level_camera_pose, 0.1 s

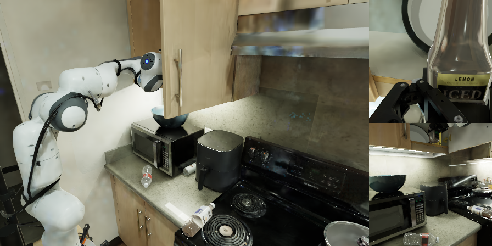R 34 132 1149, 53 20 82, 84 -1 -54, 64. Camera 852, 0 35 94, 100 0 0
R508533537553520582584499446064

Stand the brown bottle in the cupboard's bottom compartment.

R506521537553514584584500446025
